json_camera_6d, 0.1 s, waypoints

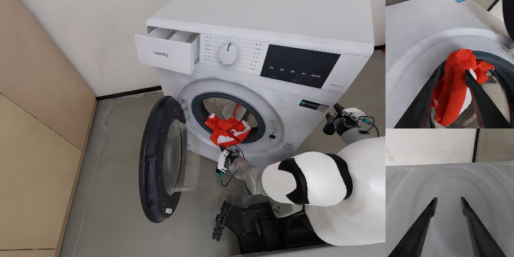R 582 -104 722, 0 -75 66, 9 66 75, 41. L 150 97 811, -21 -33 92, -79 -50 -36, 41. Camera 1081, -11 -57 -81
{"right": {"position": [0.582, -0.104, 0.722], "rotation": [0.996, -0.060, -0.068, 0.091, 0.657, 0.748], "gripper": 0.041}, "left": {"position": [0.150, 0.097, 0.811], "rotation": [-0.577, 0.802, 0.153, -0.788, -0.498, -0.362], "gripper": 0.041}}

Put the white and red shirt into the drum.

{"right": {"position": [0.582, -0.104, 0.722], "rotation": [0.996, -0.060, -0.068, 0.091, 0.657, 0.748], "gripper": 0.041}, "left": {"position": [0.145, 0.093, 0.815], "rotation": [-0.577, 0.802, 0.155, -0.787, -0.495, -0.368], "gripper": 0.041}}
